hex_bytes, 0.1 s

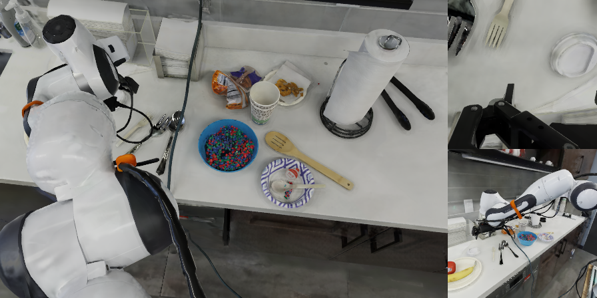R -313 794 601, 3 95 30, -96 -6 27, 88. Camera 915, 0 89 45, 100 0 0

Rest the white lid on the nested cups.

7FE85583C8037F77DE014
